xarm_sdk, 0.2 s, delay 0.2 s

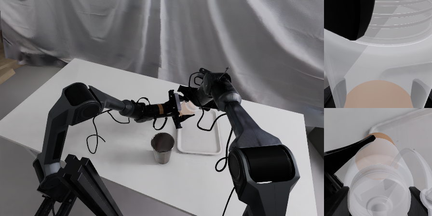R 410 -68 211, 40 28 -87, 3 -95 -30, 52. L 449 -46 132, 66 -71 -25, -72 -49 -49, 62. Camera -108 -143 748, 62 25 -75, 37 -93 0
right.set_servo_cartesian([410.2, -68.3, 210.5, -161.3, -23.1, -5.6])
right.set_gripper_position(443)
left.set_servo_cartesian([449.2, -46.0, 131.7, -116.5, -56.5, -114.8])
left.set_gripper_position(531)

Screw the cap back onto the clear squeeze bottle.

right.set_servo_cartesian([410.0, -68.3, 206.1, -155.0, -14.9, -25.9])
right.set_gripper_position(94)
left.set_servo_cartesian([448.5, -47.5, 133.7, -115.6, -57.1, -115.8])
left.set_gripper_position(188)
